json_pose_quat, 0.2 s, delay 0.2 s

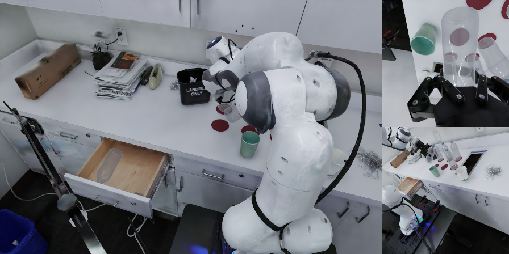R 576 97 205, 13 -52 -84, 97 24 1, 69. Camera -299 130 893, 69 19 -70, 27 -96 0
{"arm": {"position": [0.576, 0.097, 0.205], "rotation": [0.221, 0.592, 0.756, -0.169], "gripper": 0.069}}

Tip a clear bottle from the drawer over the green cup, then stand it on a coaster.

{"arm": {"position": [0.607, 0.076, 0.190], "rotation": [0.390, 0.532, 0.700, -0.273], "gripper": 0.030}}
